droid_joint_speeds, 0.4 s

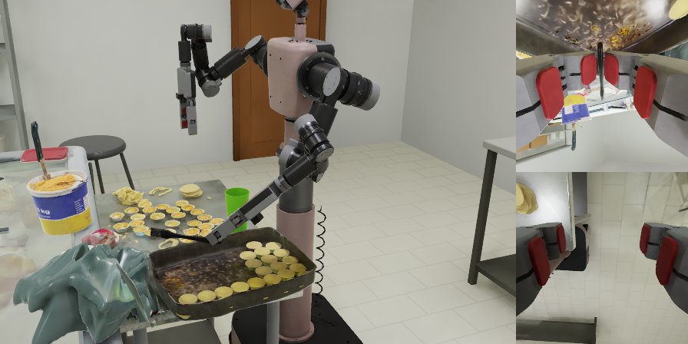R joints -39 73 -117 119 67 -144 -115, 339 -407 207, 0 3 -100, 3 -100 -3, 106. L joints -111 -91 45 -119 -33 113 -116, 473 475 125, 66 -34 -66, 58 80 16, 16. Torso joints 205. Base. Camera 815 1849 845, -31 -89 -34, -94 33 0

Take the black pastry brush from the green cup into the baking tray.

[0.00, 0.00, 0.00, 0.00, 0.00, 0.00, 0.00, 0.00, 0.16, -0.07, -0.16, -0.15, 0.17, -0.04, -0.43, 0.85, 0.000, 0.000, 0.000, 0.000]
